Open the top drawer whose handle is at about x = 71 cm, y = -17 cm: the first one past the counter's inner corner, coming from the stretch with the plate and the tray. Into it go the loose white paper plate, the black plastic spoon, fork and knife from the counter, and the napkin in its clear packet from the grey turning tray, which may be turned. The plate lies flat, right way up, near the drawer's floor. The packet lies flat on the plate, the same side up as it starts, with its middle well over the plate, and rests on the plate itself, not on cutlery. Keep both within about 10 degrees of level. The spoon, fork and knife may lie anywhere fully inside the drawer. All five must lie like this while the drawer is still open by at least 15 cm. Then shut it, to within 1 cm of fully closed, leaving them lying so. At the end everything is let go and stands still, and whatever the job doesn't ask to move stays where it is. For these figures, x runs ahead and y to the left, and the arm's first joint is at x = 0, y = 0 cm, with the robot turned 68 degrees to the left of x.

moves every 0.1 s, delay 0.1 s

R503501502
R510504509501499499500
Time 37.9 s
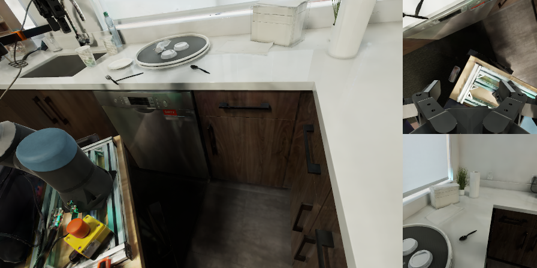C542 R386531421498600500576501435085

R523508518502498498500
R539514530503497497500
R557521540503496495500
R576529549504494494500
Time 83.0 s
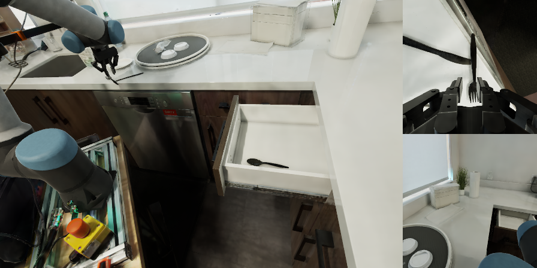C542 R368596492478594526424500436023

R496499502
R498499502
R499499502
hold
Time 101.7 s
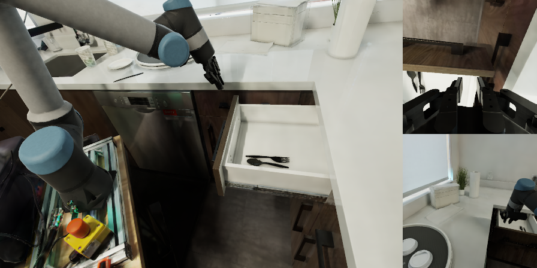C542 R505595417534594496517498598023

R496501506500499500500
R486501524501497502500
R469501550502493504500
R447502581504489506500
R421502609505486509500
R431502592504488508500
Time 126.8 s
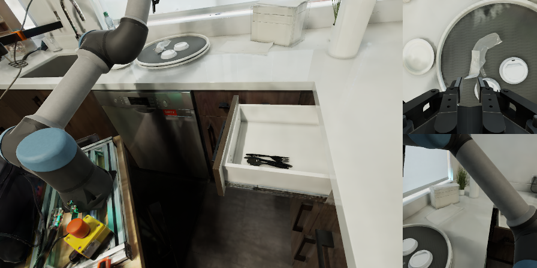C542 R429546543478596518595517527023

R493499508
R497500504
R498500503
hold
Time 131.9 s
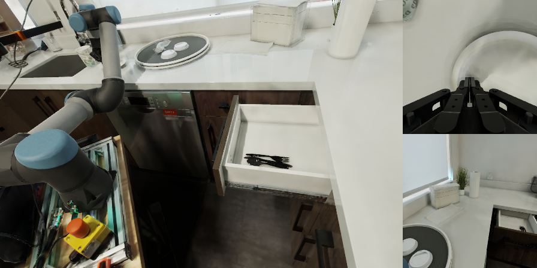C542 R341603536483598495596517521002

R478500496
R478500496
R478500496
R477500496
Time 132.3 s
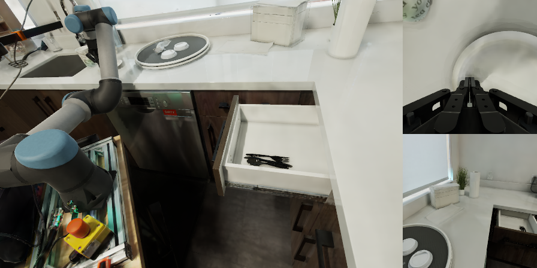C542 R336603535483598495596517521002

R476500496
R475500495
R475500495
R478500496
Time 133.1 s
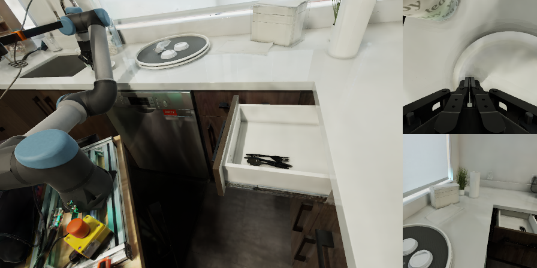C542 R326603532483598496596517521002

R502484502
R507480503501500500521
R511477504501500500521
R514477504501500500521
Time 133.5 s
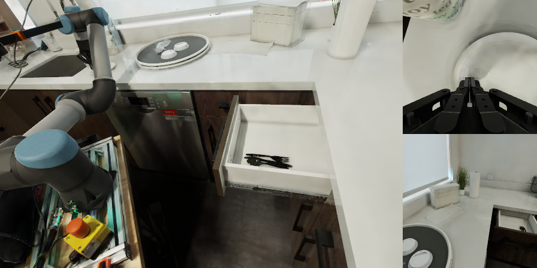C542 R325601532483598495596517521002

R514478504501501500521
R512483503500501500514
R508487503
R506490502
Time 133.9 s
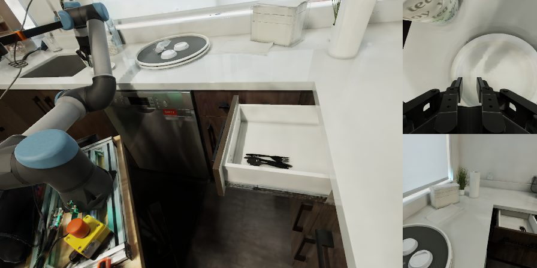C542 R328597533483598496596517521023

R504493502
R503494502
R503494501
R502495501
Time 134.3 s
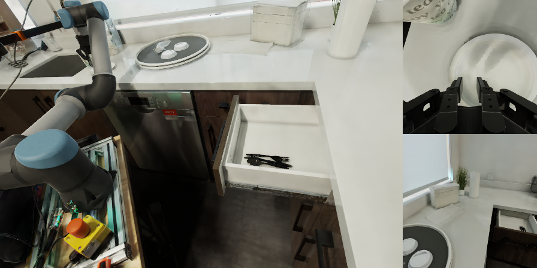C542 R328596533483598495596517521023

R502496501
R501498501
hold
hold
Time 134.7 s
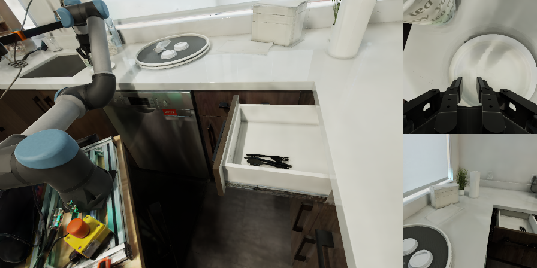C542 R329595533483598496596517520023

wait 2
R503502500500501502500
R514505500499505508500
R529509500498511517500
R546513498497518526500
R560513496497523533500
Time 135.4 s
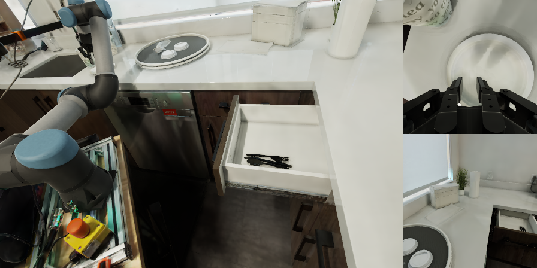C542 R332595534477597496596523517023

R569510494498527538500
R571505492499528539500
R566501491500526536500
R552499491501520528500
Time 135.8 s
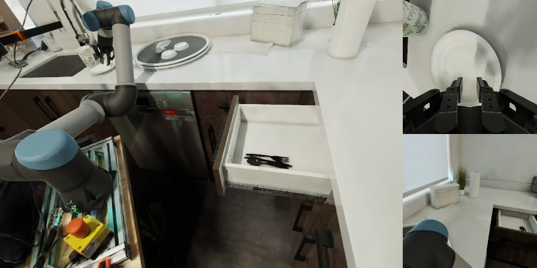C542 R347597533450586503586550497023

R535500493501514519500
R521501495500508511500
R511503497500504506500
R505504498499502503500
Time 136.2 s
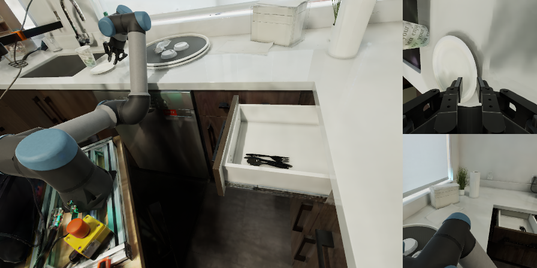C542 R358596531436576512575565488023

R502504498
R500504498
R500504499
R499503499
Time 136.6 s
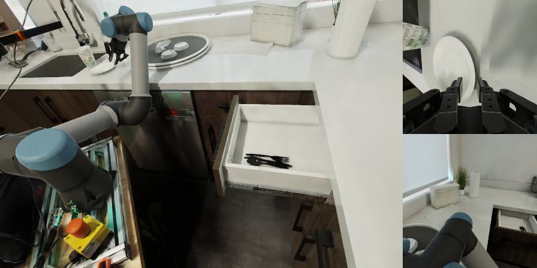C542 R359596531434574512573567486023

R499502500
hold
hold
hold
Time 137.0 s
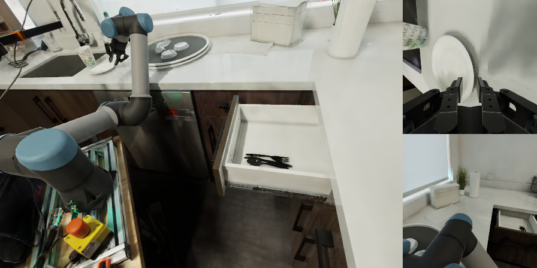C542 R358597531434574512573567486023

hold
R498503501500500500494
R497506501500500500494
R496509501500500500494
R495511501
R494511501
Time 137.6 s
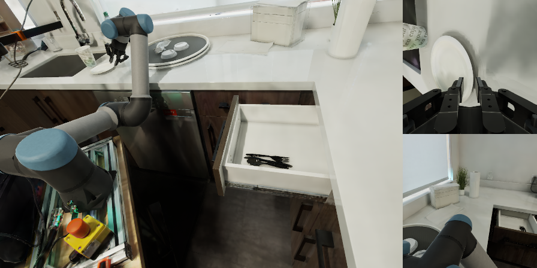C542 R358598531434574512573567485018

R495509501
R495507501
R494506501
R494506501
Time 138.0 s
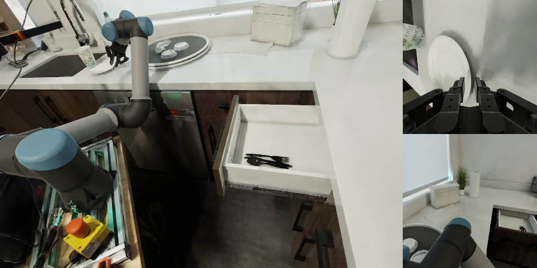C542 R357600531434574512573567485017

R493504501
R493503501
R493502501
R493501501
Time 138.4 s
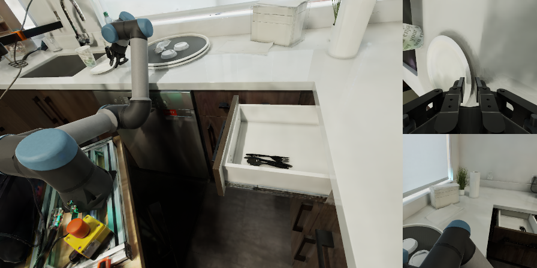C542 R356601531434574512573567485017

R494501501
R494500501
R495500501
R495500501
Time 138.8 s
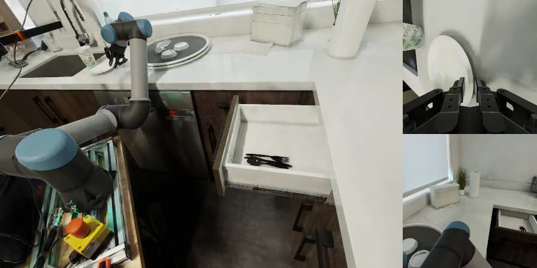C542 R355602532434574512573567485017

R495500501
R495501501
R494501501
R495501500
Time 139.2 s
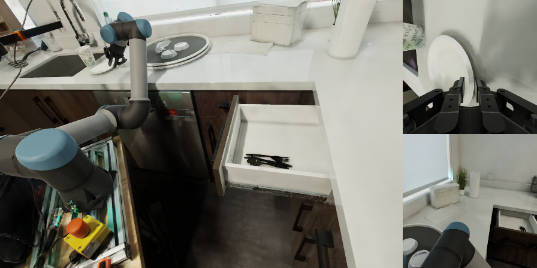C542 R354602532434574512573567486017

R496502500
R497503500
R498503500
R499503500
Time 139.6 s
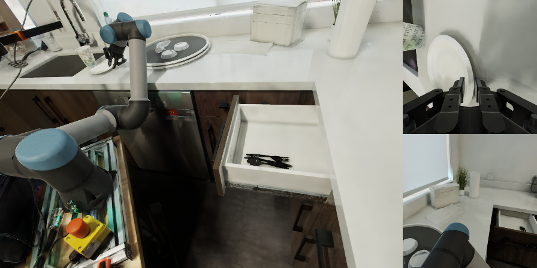C542 R353602532434574512573567485017

R499503500
R499502500
R499502500
hold
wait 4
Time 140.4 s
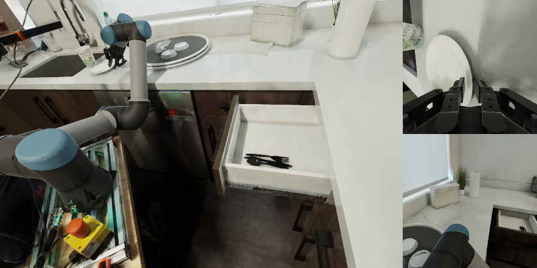C542 R353603532434574512573567486017

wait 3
R500500500500500500484
R500500500500500500484
R500500500500500500484
hold
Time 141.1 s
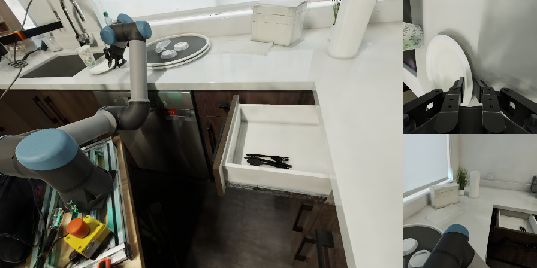C542 R353603532434574512573567486014

R500500500500500500490
R501500500500500500489
R501500500500500500489
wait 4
R501494500
R501488500
R501484500
R501479500
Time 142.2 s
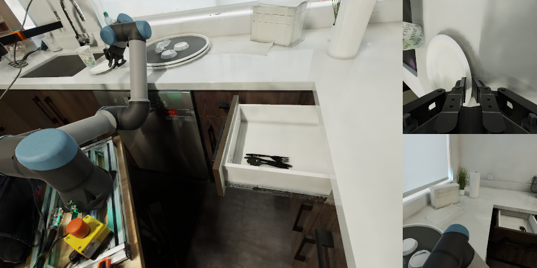C542 R353602532434574512573567486011

R502475500
R503473500
R504472500501500500491
R504472500501500500491
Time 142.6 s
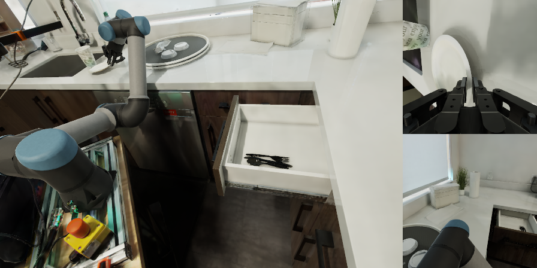C542 R353598531434574512573567486009

R505472500501500500491
R506471500
R506471500
R507470500
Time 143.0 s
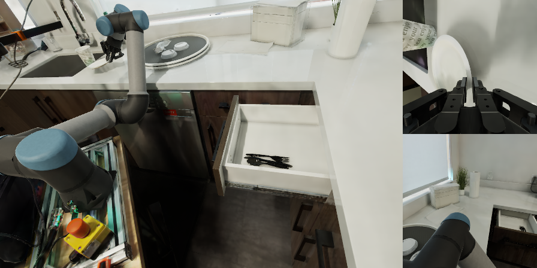C542 R354593531434574512573567486009

R506473500
R505478500
R504484501
R503489501
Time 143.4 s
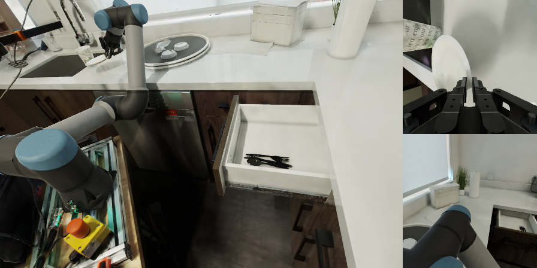C542 R355587531434574512573567486009

R502492501
R501493501
R501494500
R501495500
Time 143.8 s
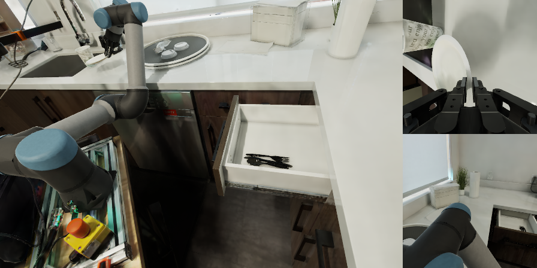C542 R355586531434574512573567486009

R501496500
R501498500
hold
hold
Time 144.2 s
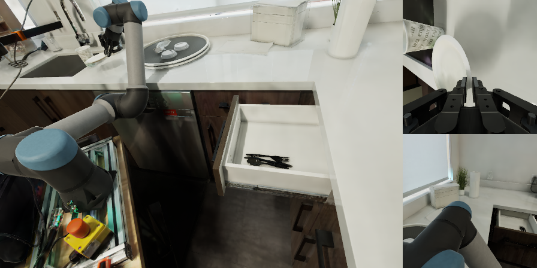C542 R355585531434574512573567486009

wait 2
R507497503500501499492
R528485512501504499492
R562467523502509497492
R605443532504515496492
R594449528503513496492
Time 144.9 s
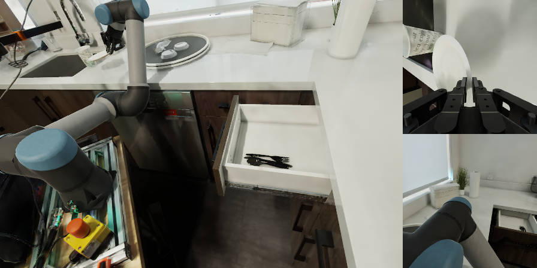C542 R362581534435575515573567484009

R628430528505518495492
R599445519504514496492
R636425515505519494492
R607441509504515495492
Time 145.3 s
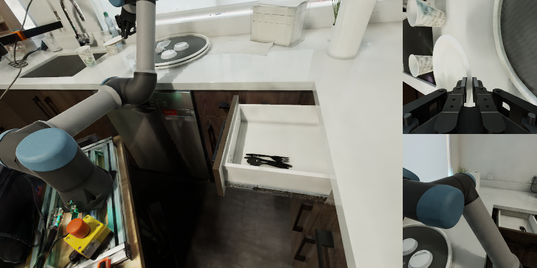C542 R388567540440576525573565477009

R647417499504520494492
R616434496503516495492
R587450495502512496492
R621430481503517494492
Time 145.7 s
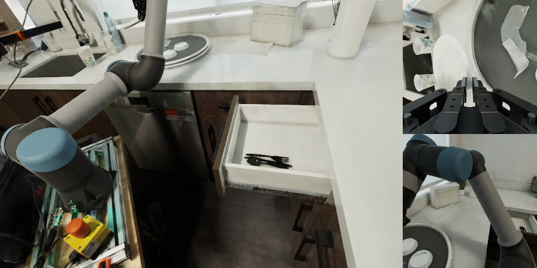C542 R418550541448577536571563468009

R595445482503514495492
R641416461504522493492
R613432465503518494492
R585448472502513495492
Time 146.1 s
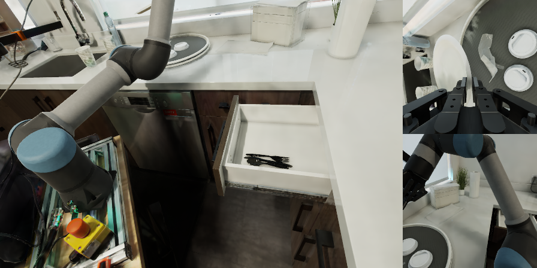C542 R444535536456578544569561461008

R612428450503518493492
R586444458502514495492
R622418428503522492492
R595434440502518494492
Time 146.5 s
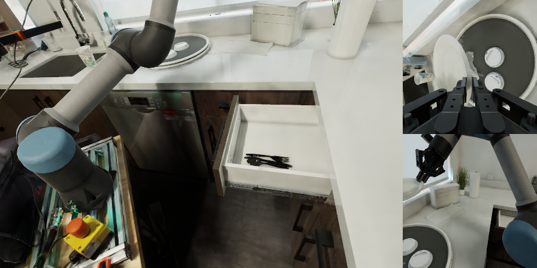C542 R469520526467579551566558453008

R616416412502523492492
R587435429502518493492
R598422405502522492492
R572441425501517493492
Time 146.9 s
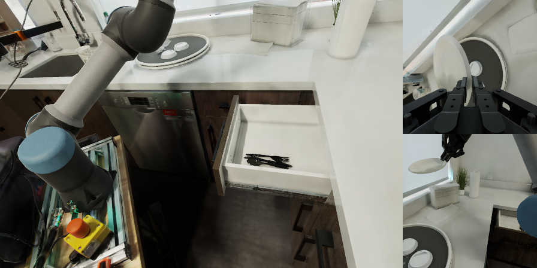C542 R494502509480580557560556443008

R578432405501521492492
R556449427501516494492
R558444412501518493492
R554443408501519493492
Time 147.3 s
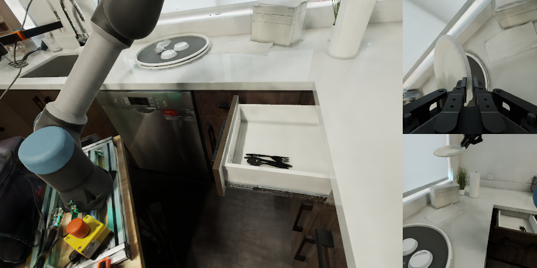C542 R512487488494580560554553435008

R548446409500518494492
R538456424500515495492
R524470447500510496492
R514483468500506498492
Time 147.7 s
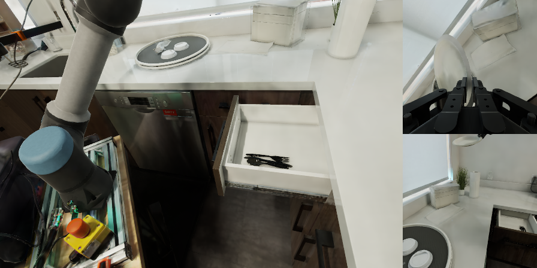C542 R523474468506580560547551428008

R507491483500503499492
R504496492
R502498497
hold
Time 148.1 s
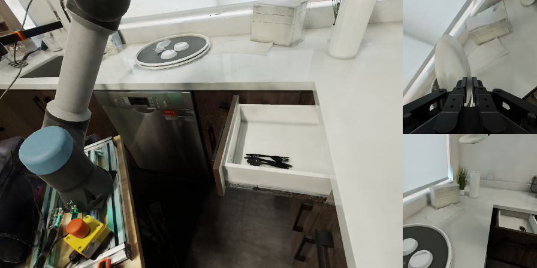C542 R525471462509580560544550426008

hold
hold
hold
R502505492498502503492
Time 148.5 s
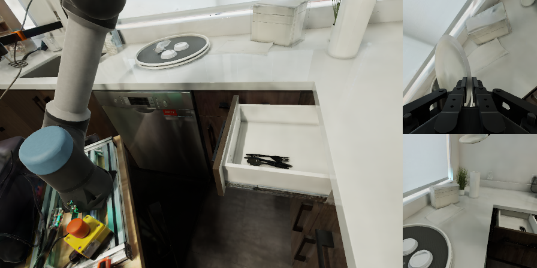C542 R526471461510580560544550426008

R504518472496507512492
R504534442492514525492
R499550410489521539492
R488559385487527551492
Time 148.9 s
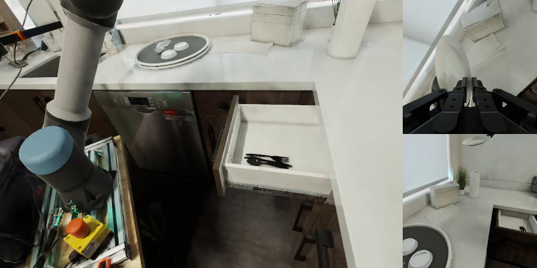C542 R526474455506582557536552422008

R486548404489523542492
R473546399490525546492
R463540403491525547492
R457534408492524546492
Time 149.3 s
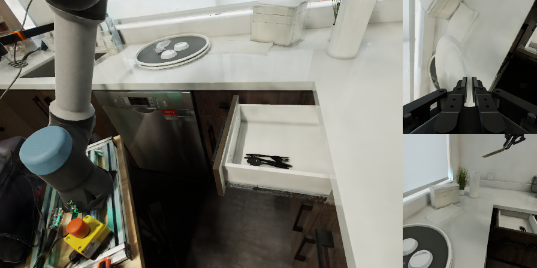C542 R523487431485585550499551414008

R459526425494520539492
R469516449496514528492
R480509470498509517492
R489504485499505509492
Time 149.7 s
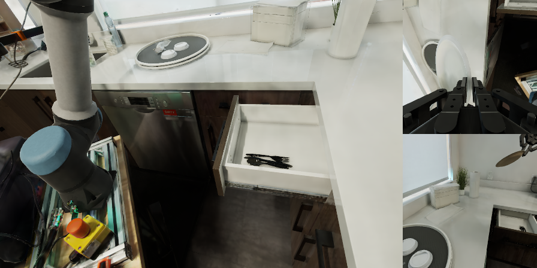C542 R514494412466580550469541414008

R494502493499502505492
R497501497
hold
hold
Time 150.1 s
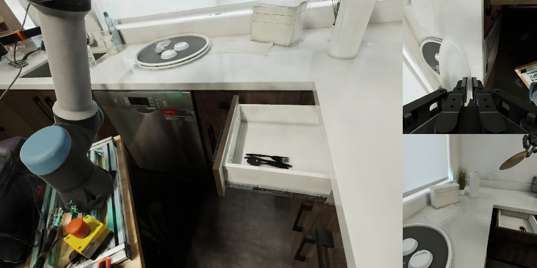C542 R512495409463578550464538415008

hold
hold
R502501501
R502501501
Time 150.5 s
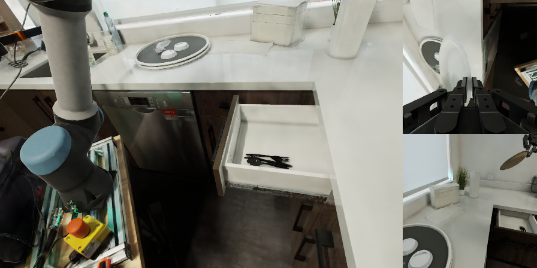C542 R512494409462578550464538415008

hold
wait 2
R501501500
R506505499501501499493
R514512498501501498493
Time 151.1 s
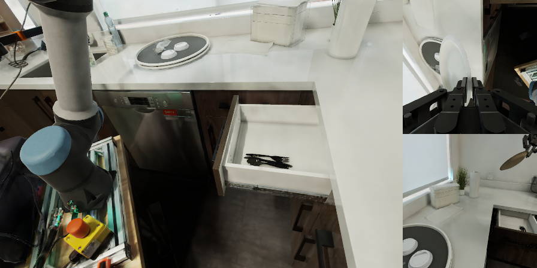C542 R512495409463578550464538415008

R524520495502502497493
R534529492502503495493
R543538489502504494493
R550547486503504493493
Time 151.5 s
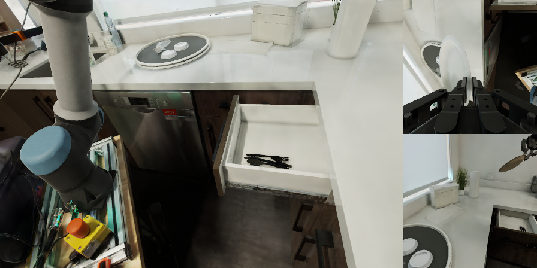C542 R518500408465578552464539416008

R556556483503505492493
R560564479503506491493
R561572476503506489493
R561580473504507489493
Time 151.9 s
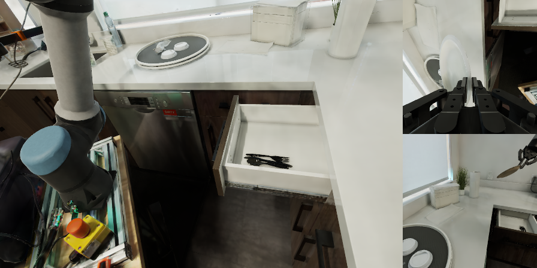C542 R531513404472579554463543418008

R558586470504507488493
R554592467504507487493
R548595465504507487493
R541598463503507486493
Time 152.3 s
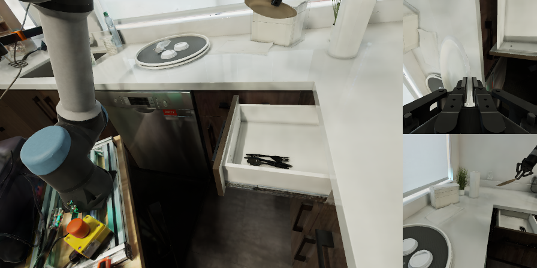C542 R546534398482580558463549421008

R533599462503508486493
R524598462503508486493
R515596463503508486493
R506593464503507486493
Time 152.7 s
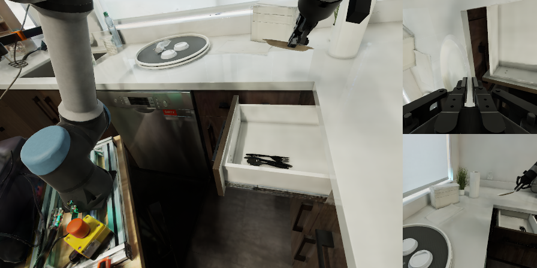C542 R555558389495579561464555425008

R497589466503507486493
R490583469502506487493
R483576472502506487493
R478569475501506488493
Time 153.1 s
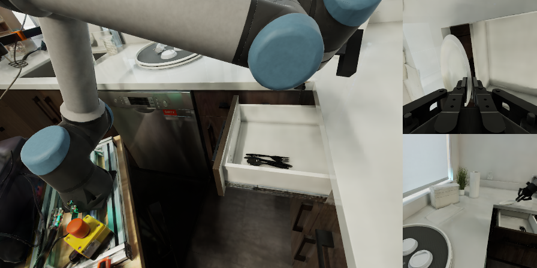C542 R556581381507578562466560428008

R475561478501505488493
R473554481501505489493
R472546485501504490493
R473538488501504491493
